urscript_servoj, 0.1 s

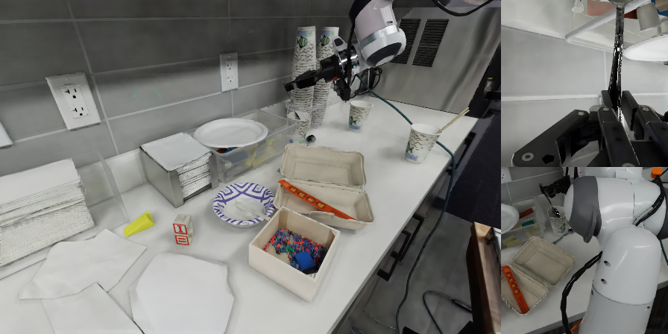R joints -56 29 29 -100 75 138 -114, 725 -273 216, 81 42 -41, -44 90 4, 16. Camera 376 502 430, 46 -71 -54, -84 -55 0
servoj([-0.9762, 0.5083, 0.5065, -1.7392, 1.3006, 2.4069, -1.9881])
rq_move(207)

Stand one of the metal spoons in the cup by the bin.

servoj([-0.9703, 0.5690, 0.5097, -1.7353, 1.3445, 2.4485, -2.0901])
rq_move(255)
